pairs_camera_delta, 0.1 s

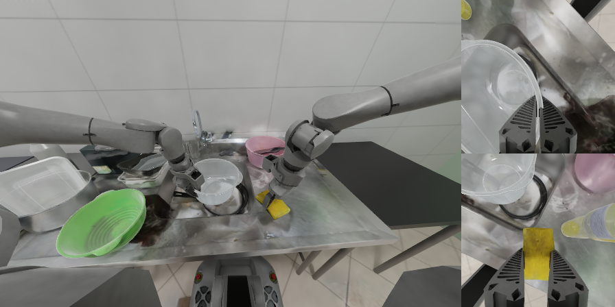R 173 206 540, -3 73 68, 86 -33 38, 68. L -161 194 617, 11 74 66, -59 59 -55, 5. Base. Camera 718, -1 -84 -55

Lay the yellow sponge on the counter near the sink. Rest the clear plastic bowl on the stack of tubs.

R: position x=+6 y=-1 z=-4 rotation rx=+0.4 ry=+1.6 rz=+0.9 grip=-1 | L: position x=-7 y=-8 z=-14 rotation rx=+0.0 ry=-2.6 rz=-0.3 grip=-5 | base forward=+0 left=+0 turn_left=+0.0
